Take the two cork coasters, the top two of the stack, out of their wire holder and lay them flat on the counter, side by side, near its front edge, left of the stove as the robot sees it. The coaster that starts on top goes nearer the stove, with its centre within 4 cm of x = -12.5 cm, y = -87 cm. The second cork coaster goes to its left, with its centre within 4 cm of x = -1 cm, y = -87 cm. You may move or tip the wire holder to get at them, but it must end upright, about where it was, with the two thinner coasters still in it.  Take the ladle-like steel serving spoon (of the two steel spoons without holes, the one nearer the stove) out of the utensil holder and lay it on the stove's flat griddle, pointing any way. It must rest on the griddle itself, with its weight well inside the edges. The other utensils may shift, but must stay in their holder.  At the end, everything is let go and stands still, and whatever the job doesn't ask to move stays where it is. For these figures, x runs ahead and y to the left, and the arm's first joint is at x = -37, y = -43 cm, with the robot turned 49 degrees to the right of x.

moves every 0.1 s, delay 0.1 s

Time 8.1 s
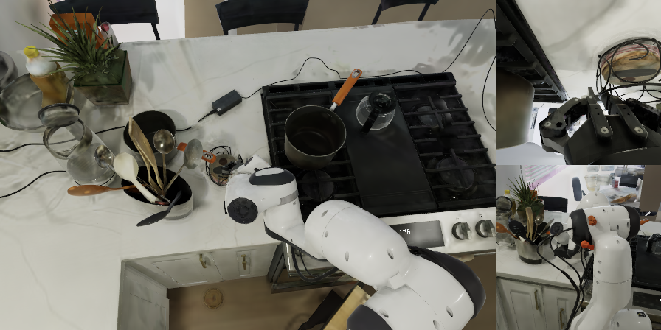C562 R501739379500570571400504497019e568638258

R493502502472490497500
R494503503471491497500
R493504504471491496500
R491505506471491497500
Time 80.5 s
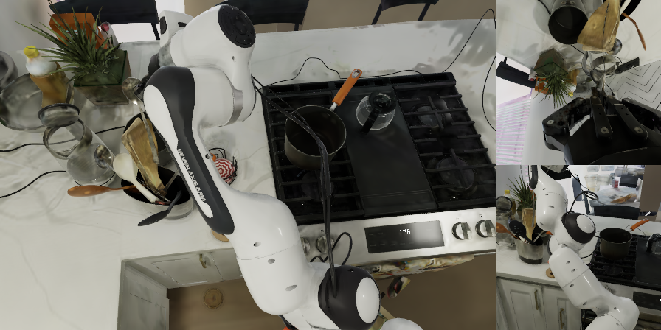C562 R442646376436571529455495411009e536661268

R508503503
R507505503
R506506501
R505506500
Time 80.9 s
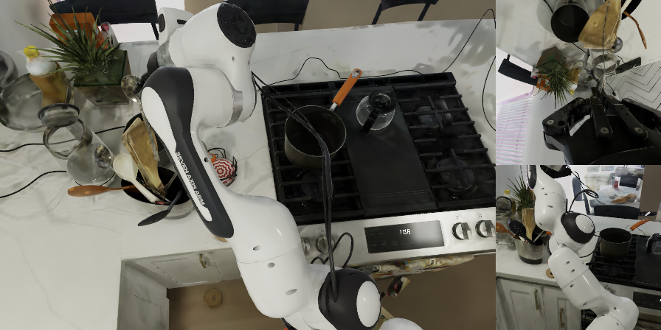C562 R443644376436571531454497411009e536660267

R503504498
R502502497
R500500497
R500500498
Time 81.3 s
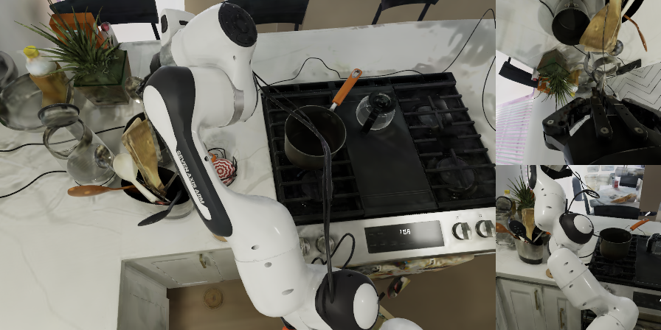C562 R444645376437572530454497411009e536660267

hold
hold
hold
hold
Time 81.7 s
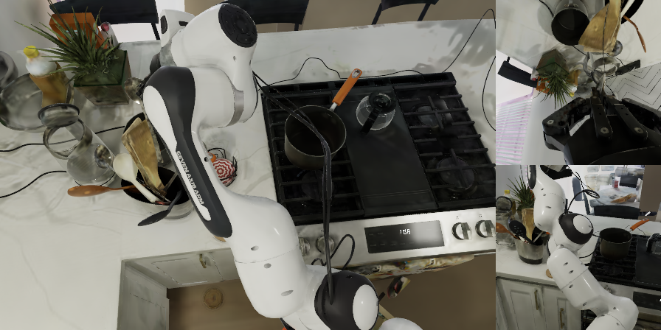C562 R444646376437572530455497411009e535660266

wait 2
R510488494
R520477490
R538473482497506504491
R536477483496506505491
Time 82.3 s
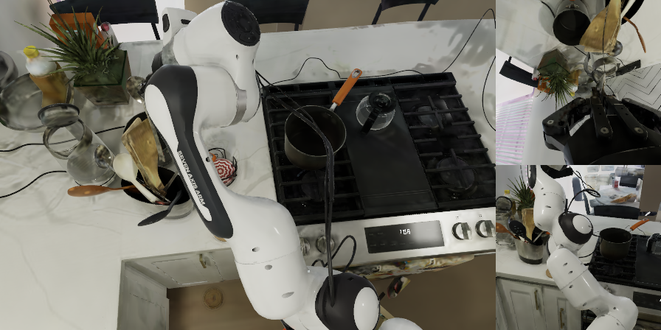C562 R447643375437572531454498411009e535659264

R550482477493511508491
R561494474490515510491
R572502474488519512491
R577510474487522513491
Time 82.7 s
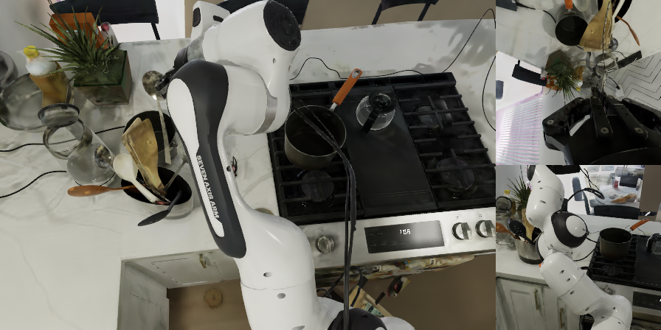C562 R461634369436568534445490417009e534653249

R578516477486523514491
R578521480486525514491e511490429
R577522482487526513491e510496435
R576523483487527512491
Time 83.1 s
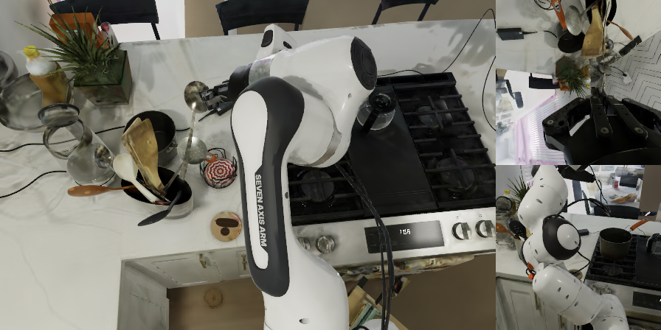C562 R484635360433563539434471431009e536648228

R576523483488527512491
R577523485488528511491
R577523485489529510491
R577523485488529509491e495516460
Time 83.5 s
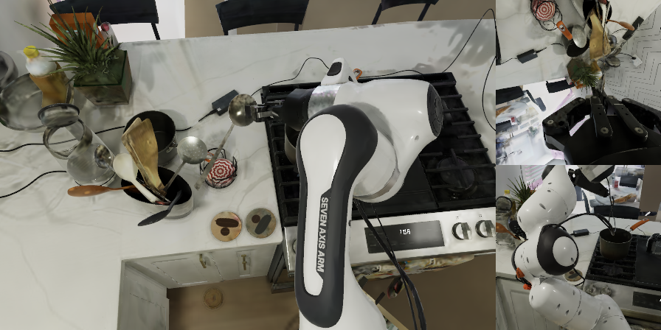C562 R510640354432558546426450454009e538647213

R576523484488529509491e496516463
R576524484488528509491
R576523485488528510491
R576524487488528510491
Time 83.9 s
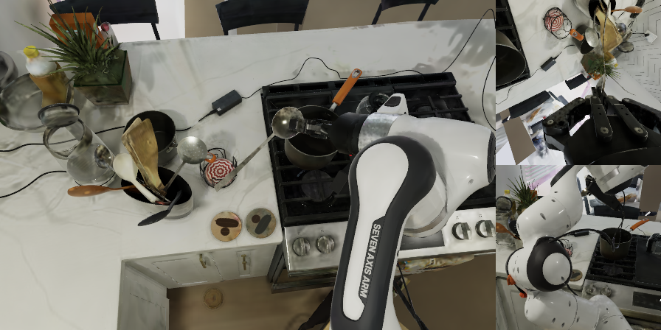C562 R530645349436555554425438475009e538649206

R576524488487528510491e496511482
R576525488487527509491e498509485
R576524489487527510491
R576524490487527510491
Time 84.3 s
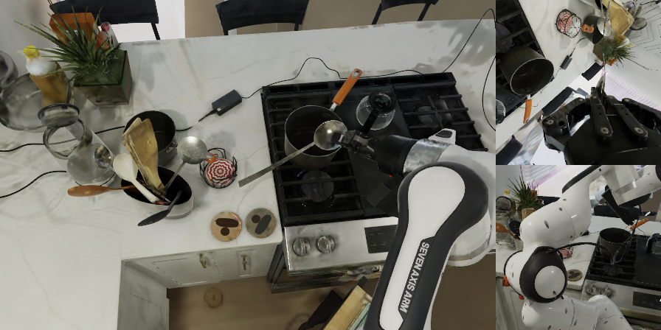C562 R554652344442554561432427500009e538651202

R576524492486527510491
R578525494486527510491e499499504
R579525496486528509491e501496508
R579526498486527510491
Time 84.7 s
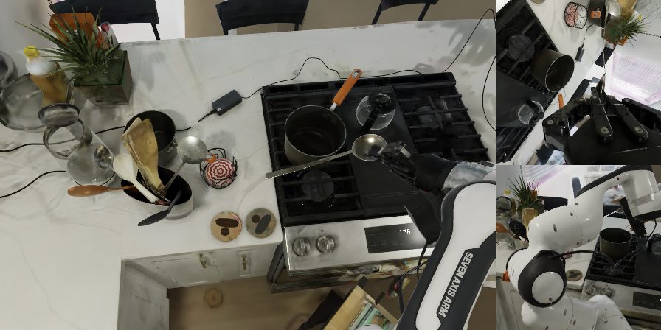C562 R578661340451554568447419526009e540650203

R579526500485527510491
R580528502485526511491
R581529504485526511491e514481526
R580532506485526511491e520479527
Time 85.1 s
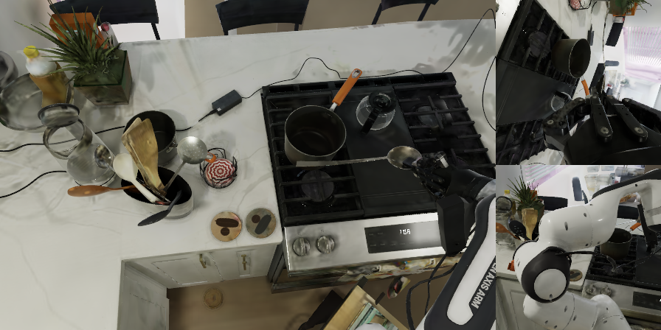C562 R598668338459556572463418543009e542647206

R578534508485526511491
R575538511485525511491
R573541512485525511491
R569546516485525512491
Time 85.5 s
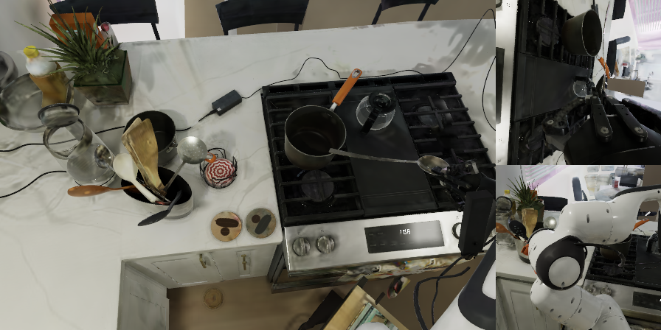C562 R619680339467559573487420559009e549641213

R564551519484525511491
R555557524484525511491e538481535
R547560527484525511491e541483534
R534564530485525512491
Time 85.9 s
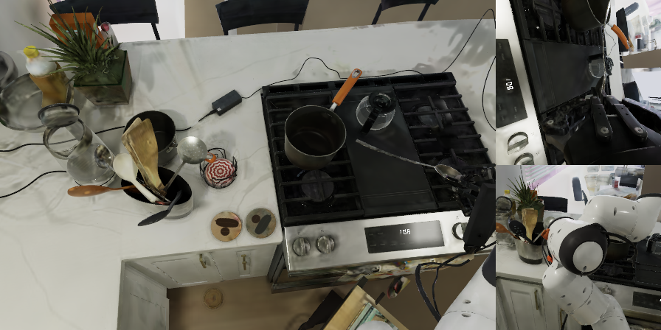C562 R636697342475565572512428568009e558635222

R524567532486524512491
R511568533488521510491
R502568534491518508491
R494562533495512505491
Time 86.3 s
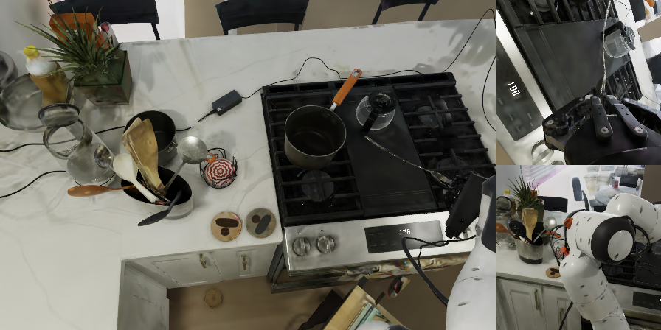C562 R642719349482571568535441572009e570632231

R490557531497508502491
R491544526499505500491
R493534523
R498518518
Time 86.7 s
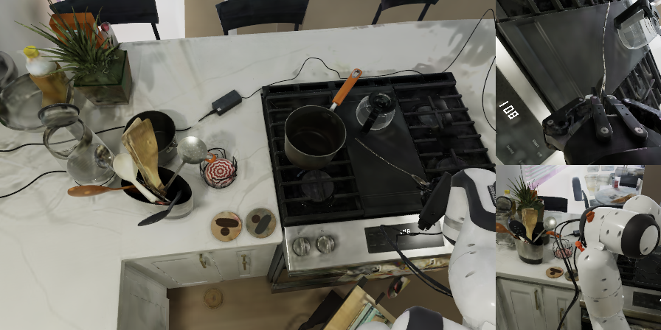C562 R638739355483573566544446572009e581631239

R502507515501501497491
R504498513502501497491
R505495513502501497491
R505496513502501497491
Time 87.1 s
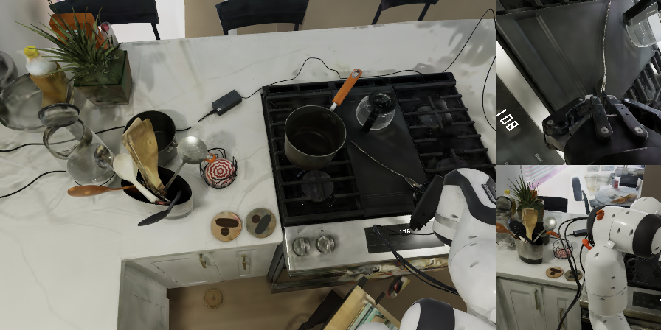C562 R637745356483573566545447572008e585631242

R504497513501501497491
R504496512501500496491
R505495512501500496491
R505495511501500496491
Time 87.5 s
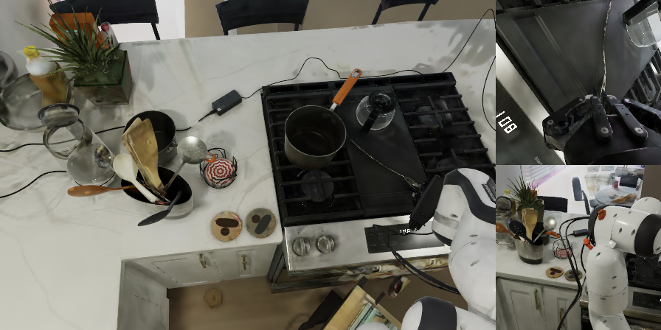C562 R637745357482573566545446571008e586631242

R505495510501501496491
R505495510501501496491
R504495509
R503496506
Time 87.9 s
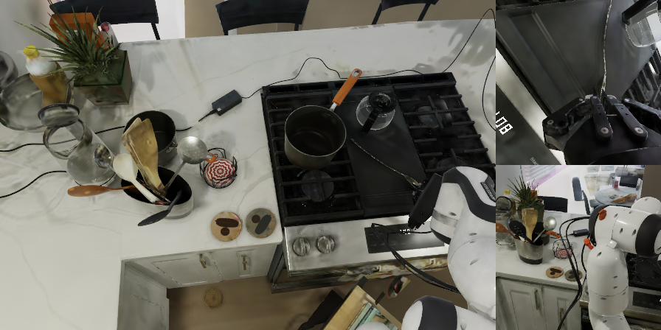C562 R637745358484573566544445571008e586631243

R503497504
R502498501
R502498500
R501498500
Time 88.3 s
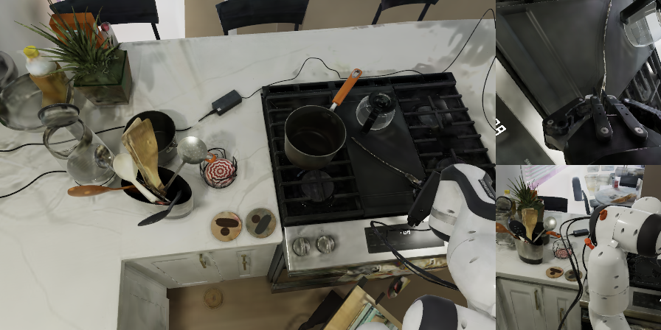C562 R638744359486573566543444571008e586631243

R501498499
hold
hold
R499498500
R498498500
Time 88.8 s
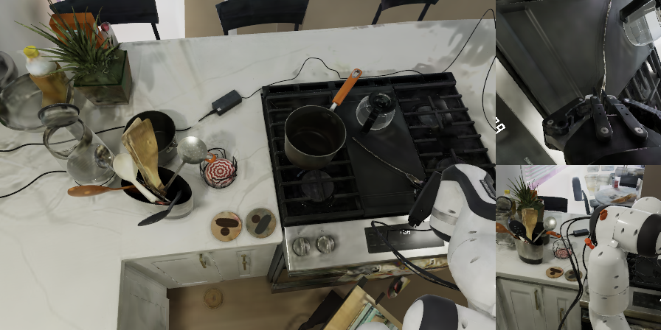C562 R638744359486573567544444571008e587631243

R498499500
R498499500
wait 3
R499499499500500501515
R499499499500499501515
R499499499500499501515
R500499499500500500506
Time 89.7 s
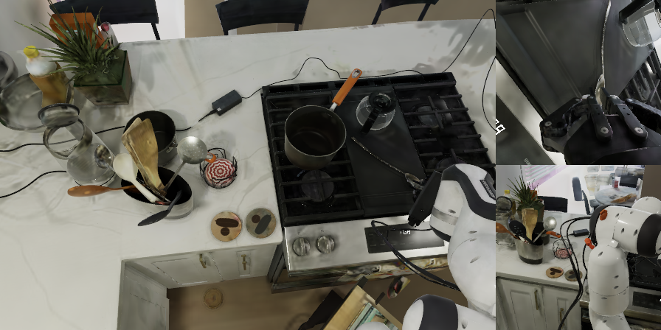C562 R638744359485573567544444571021e587631243

hold
hold
hold
hold
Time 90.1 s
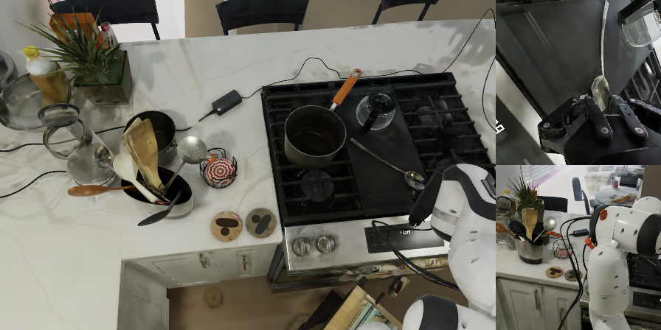C562 R638744360485573567544444570024e586631243

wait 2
R499501498
R501495493
R502489487
R504483482
R504479478
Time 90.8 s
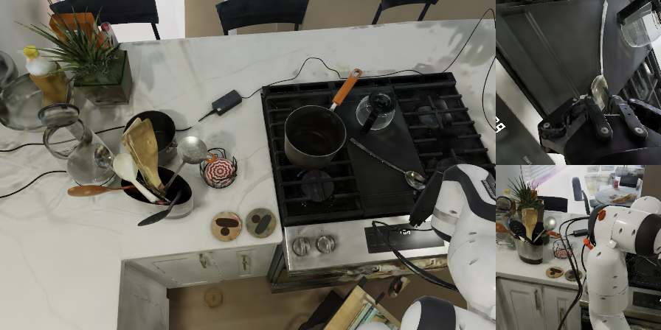C562 R639742358486572567543443570024e584631241

R505469474
R504461472
R503452474
R502447477
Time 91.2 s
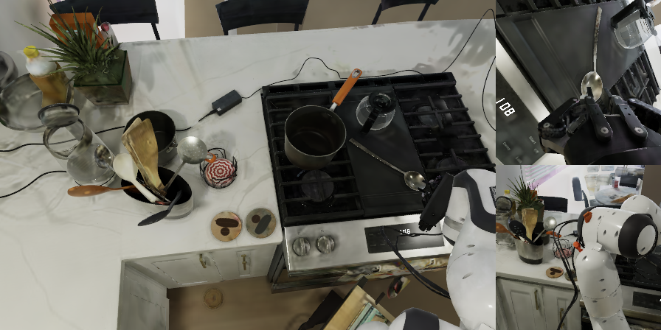C562 R640733354485572568542443570024e577631237

R500445481
R499445484
R500462488e482504481
R501477493e493502489
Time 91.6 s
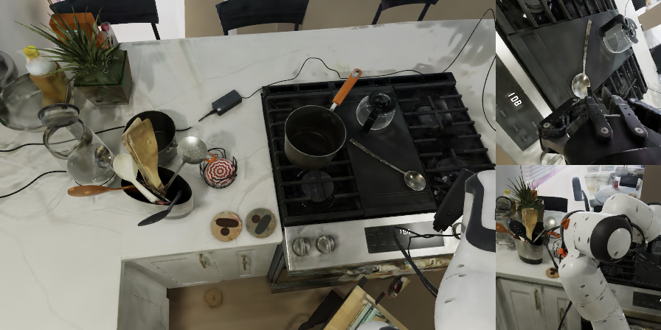C562 R640718349486572568542443570024e567632230

R501492496
R500500499498500503500
R500502500498500503500
R501502500498500502500
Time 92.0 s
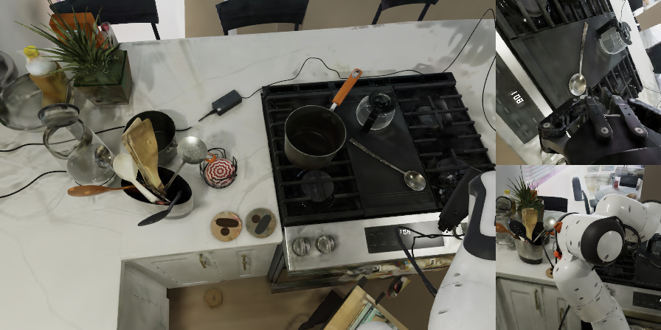C562 R640713347486572568542442570024e564633227

R501502502
R501502503
R501501503
R502499503
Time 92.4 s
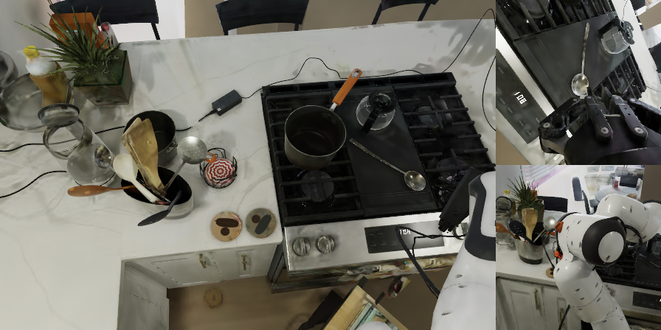C562 R640714347485573567543444571024e564633227

R502498503
R501498502
hold
hold
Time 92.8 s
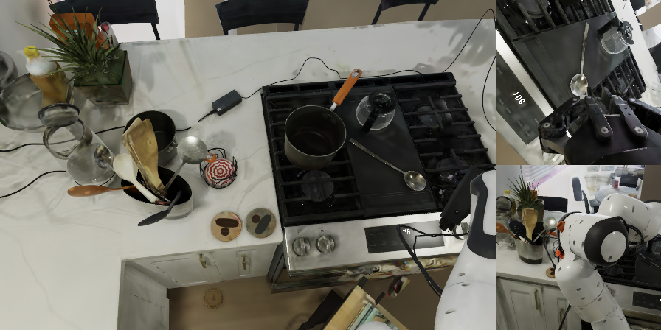C562 R640714348485573567543444571024e565633228

hold
hold
hold
hold
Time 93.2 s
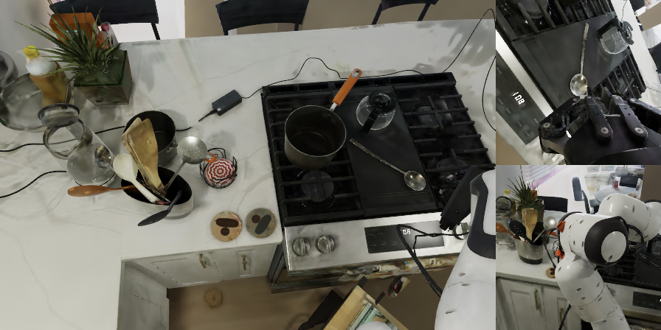C562 R640714348485573567543444571024e565633228

hold
hold
hold
hold
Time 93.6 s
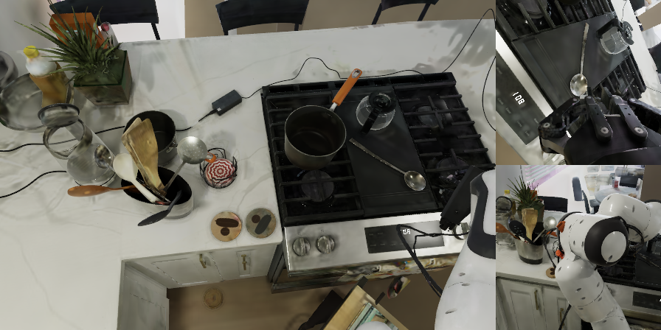C562 R640714348485573567543444571024e565633228

hold
hold
hold
hold
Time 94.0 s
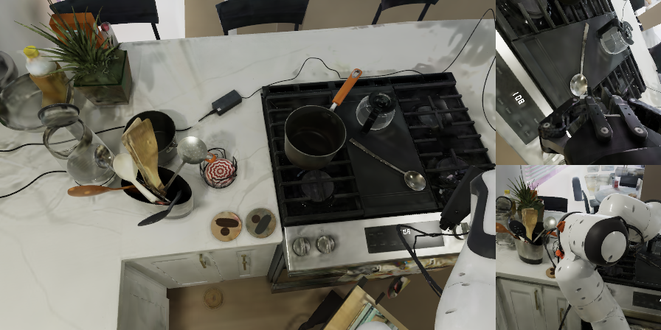C562 R640714348485573567543444571024e565633228

done
